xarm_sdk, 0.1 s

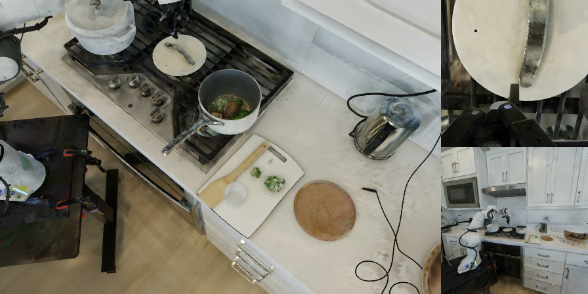R 644 322 170, 8 -3 -100, 69 72 4, 50. Camera 664 -519 955, 6 44 -90, 99 -13 0
arm.set_servo_cartesian([644.0, 322.3, 169.7, 177.9, 4.4, 136.1])
arm.set_gripper_position(493)

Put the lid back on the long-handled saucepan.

arm.set_servo_cartesian([627.4, 329.9, 161.0, 179.6, 5.7, 133.2])
arm.set_gripper_position(487)
